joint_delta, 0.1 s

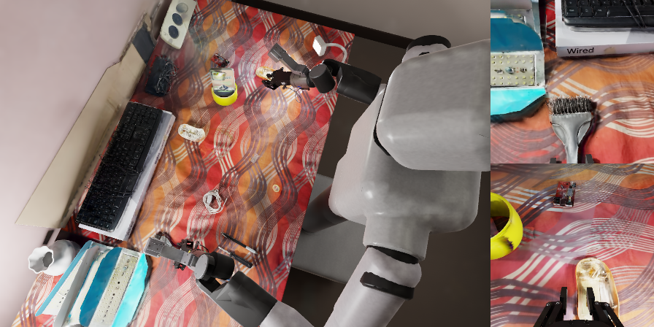R joints -30 13 13 -115 24 38 -11, 370 -368 20, 72 -19 -67, -26 -97 0, 24. L joints -1 46 19 -100 -68 46 30, 453 329 14, 55 1 -83, 1 -100 -1, 38. Camera 239 279 1025, 10 -28 -95, -95 -32 0

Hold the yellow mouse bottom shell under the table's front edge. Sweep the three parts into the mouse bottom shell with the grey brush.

R500500500500500499500499 L505500503502507486493501
